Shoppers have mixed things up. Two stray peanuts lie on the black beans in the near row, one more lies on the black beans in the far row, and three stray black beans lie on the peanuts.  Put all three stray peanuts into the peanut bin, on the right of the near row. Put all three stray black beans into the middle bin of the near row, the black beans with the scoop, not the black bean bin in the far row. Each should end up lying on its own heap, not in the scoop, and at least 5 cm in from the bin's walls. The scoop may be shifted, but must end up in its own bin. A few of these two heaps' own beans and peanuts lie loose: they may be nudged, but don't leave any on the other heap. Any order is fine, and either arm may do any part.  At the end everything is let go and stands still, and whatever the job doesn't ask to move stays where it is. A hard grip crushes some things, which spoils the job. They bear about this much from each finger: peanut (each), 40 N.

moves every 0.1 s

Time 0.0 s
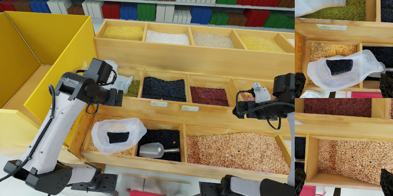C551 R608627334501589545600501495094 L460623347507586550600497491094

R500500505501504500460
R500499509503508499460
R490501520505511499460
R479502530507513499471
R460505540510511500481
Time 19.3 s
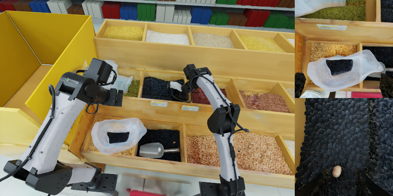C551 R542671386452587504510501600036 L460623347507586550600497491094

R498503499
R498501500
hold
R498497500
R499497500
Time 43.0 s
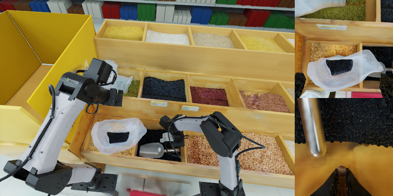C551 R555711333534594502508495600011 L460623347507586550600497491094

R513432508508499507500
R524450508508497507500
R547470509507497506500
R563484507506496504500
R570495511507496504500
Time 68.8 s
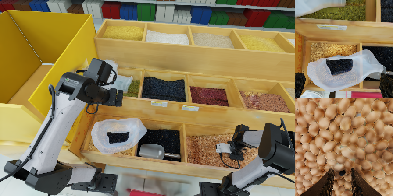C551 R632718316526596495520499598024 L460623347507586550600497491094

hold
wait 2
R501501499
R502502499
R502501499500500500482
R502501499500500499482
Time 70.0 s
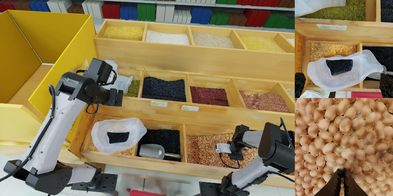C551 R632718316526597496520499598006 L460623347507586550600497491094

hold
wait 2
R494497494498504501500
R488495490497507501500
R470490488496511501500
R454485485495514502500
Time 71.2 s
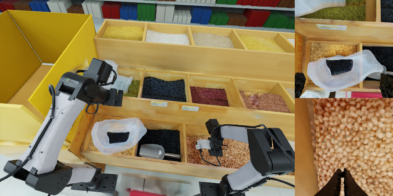C551 R598710318523597492518504598006 L460623347507586550600497491094

R427454510501500506500
R423455515504499508500
R420457519506498510500
R413472523508496512500
R409487526509495512500
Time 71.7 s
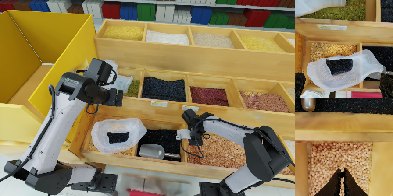C551 R566697330513599506505493600006 L460623347507586550600497491094

R410512525508494512500
R410526530511493514500
R424541531511493514500
R434550531511493514500
R455550525508495511500
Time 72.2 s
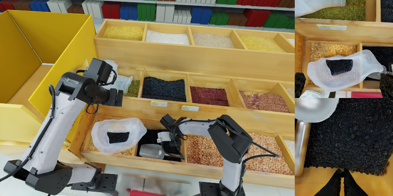C551 R542716336505599512493488599006 L460623347507586550600497491094

R469547519506496509500
R481535512504497507500
R489528506502497504500
R494521501500498503500
R497516499499498502500
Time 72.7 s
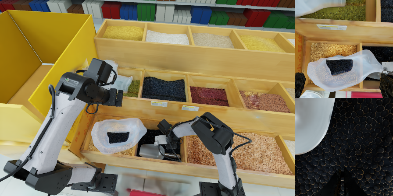C551 R539730338503599514491487599006 L460623347507586550600497491094

R498512498499499501500
R498509497
R497506497
R497503498
R496501499
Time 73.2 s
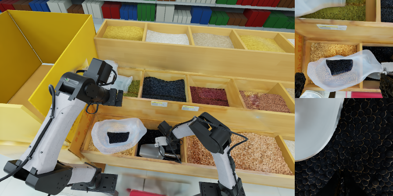C551 R540732337504599513490487599006 L460623347507586550600497491094

R496501499
R497501499
R497501499
R497501499
R498501499
R498501499
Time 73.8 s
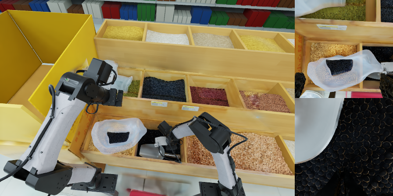C551 R539733337503599513490487599006 L460623347507586550600497491094

hold
hold
hold
hold
R501499500499500499516
R501499499498500499516
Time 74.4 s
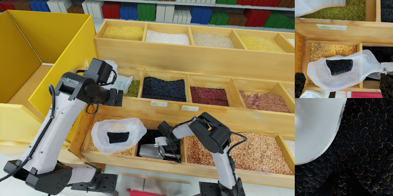C551 R539733337502599513490487599017 L460623347507586550600497491094

R504496495497500498510
R507492490495500496500
R511475483491500494500
R515459478488500493500
R510435483489500495500
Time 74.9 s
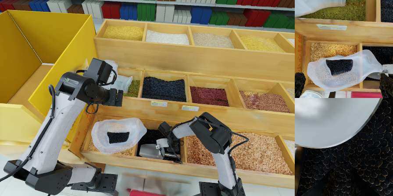C551 R543730332508600504490497599022 L460623347507586550600497491094

R502415490493500498500
R495416499498500502500
R495426501500500503500
R496447502501500502500
R495461504503500503500
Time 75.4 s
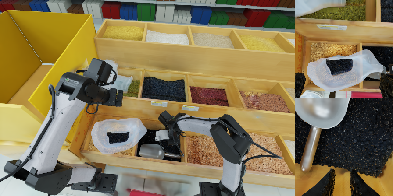C551 R539707334503600505490495599022 L460623347507586550600497491094

R497472503502500502500
R498476502
R498478502
R498478502
R498479502
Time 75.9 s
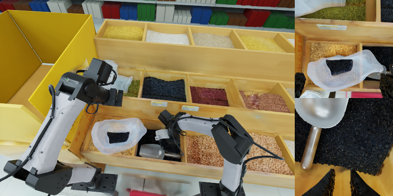C551 R538705334503600505490495599022 L460623347507586550600497491094

R498479502
R498482502
R499488501
R501496499
hold
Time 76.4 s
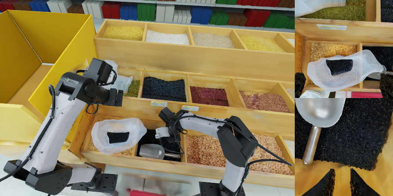C551 R538700335502600507490493599022 L460623347507586550600497491094

hold
hold
hold
hold
hold
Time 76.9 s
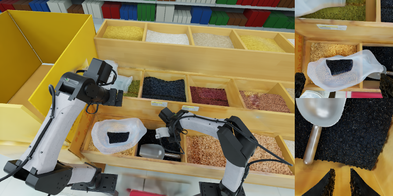C551 R538700335502600507490494599022 L460623347507586550600497491094

hold
hold
hold
hold
hold
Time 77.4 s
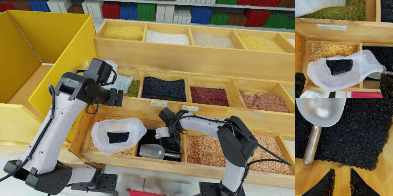C551 R538700335502600507490494599022 L460623347507586550600497491094

hold
hold
hold
hold
hold
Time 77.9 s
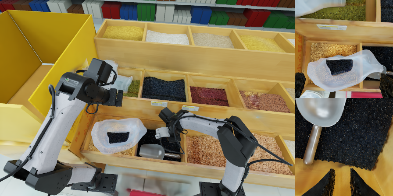C551 R538700335502600507490494599022 L460623347507586550600497491094

done
